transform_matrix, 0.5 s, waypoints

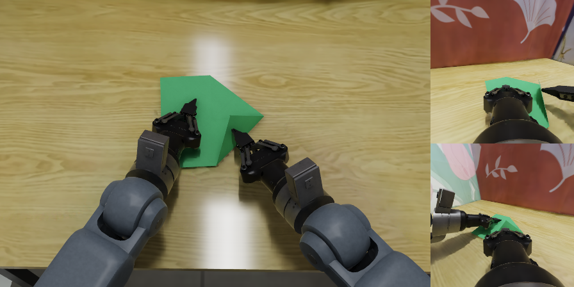R 553 -29 43, 77 48 -41, 53 -85 -1, 0. L 636 48 7, 87 -28 -40, -31 -95 0, 0. Camera 113 1 927, 43 1 -90, 1 -100 0
right matrix: 0.354 0.527 0.773 0.553 0.207 -0.850 0.485 -0.029 0.912 -0.011 -0.410 0.043; gripper: 0.000
left matrix: 0.380 -0.309 0.872 0.636 -0.123 -0.951 -0.283 0.048 0.917 0.001 -0.399 0.007; gripper: 0.000

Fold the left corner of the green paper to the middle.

right matrix: 0.345 0.525 0.778 0.549 0.217 -0.851 0.478 -0.020 0.913 0.004 -0.408 0.017
left matrix: 0.388 -0.313 0.867 0.634 -0.127 -0.950 -0.286 0.047 0.913 0.001 -0.409 0.004
